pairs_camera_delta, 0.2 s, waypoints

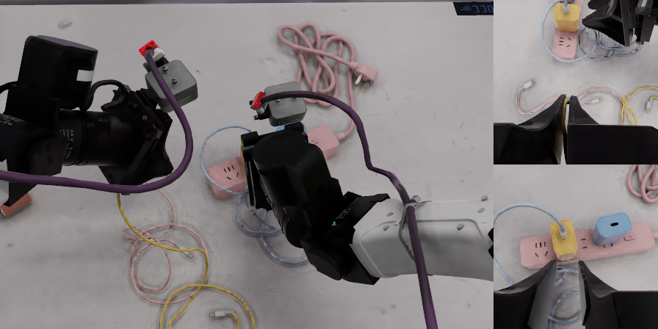R 25 -1 821, -24 -50 83, 96 -24 14, 24. L -103 -2 741, 65 0 76, 55 69 -47, 5. Camera 760, 1 -56 -83

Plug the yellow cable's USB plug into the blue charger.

R: position x=+24 y=-27 z=-22 rotation rx=+5.5 ry=-10.8 rz=-8.3 grip=-6 | L: position x=+18 y=-30 z=-3 rotation rx=-0.5 ry=-0.7 rz=+1.5 grip=-5
